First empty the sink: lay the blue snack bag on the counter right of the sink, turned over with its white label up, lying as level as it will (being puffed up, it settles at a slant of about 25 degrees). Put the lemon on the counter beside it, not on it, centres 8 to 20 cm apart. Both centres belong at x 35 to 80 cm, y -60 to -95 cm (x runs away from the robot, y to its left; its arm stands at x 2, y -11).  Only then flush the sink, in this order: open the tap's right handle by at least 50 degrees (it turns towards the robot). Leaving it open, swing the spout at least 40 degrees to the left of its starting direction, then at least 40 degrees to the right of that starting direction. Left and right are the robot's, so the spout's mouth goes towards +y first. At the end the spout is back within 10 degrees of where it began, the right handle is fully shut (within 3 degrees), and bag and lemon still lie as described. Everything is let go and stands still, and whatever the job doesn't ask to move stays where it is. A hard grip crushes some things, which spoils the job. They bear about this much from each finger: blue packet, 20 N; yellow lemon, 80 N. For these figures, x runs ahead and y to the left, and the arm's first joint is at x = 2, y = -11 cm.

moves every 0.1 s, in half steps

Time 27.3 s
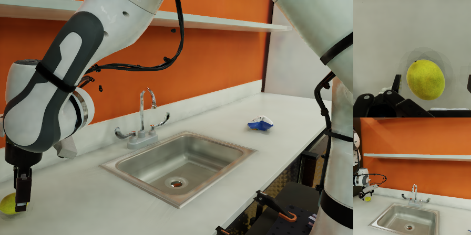C516 R404597389473596506550520416088e514468365

R466542513502498505500
R474522511502500505500
R479510509
R482504508502500505460
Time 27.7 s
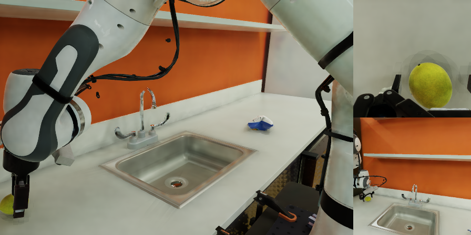C516 R402601390472596507550520416087e512473366

R486504509502500505460
R487506507500500504460
R490508506500500504469
R494506503501500503479
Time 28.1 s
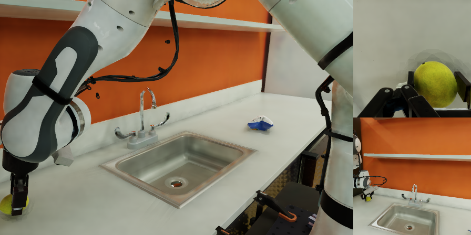C516 R400601391471595507550521416056e511473366

R496504503499500502488
R498504499500500500492
R500504500500500500492
R500504500500500500492
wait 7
R500494500
R500486500
R510458507500502500490
R518430517500506500490
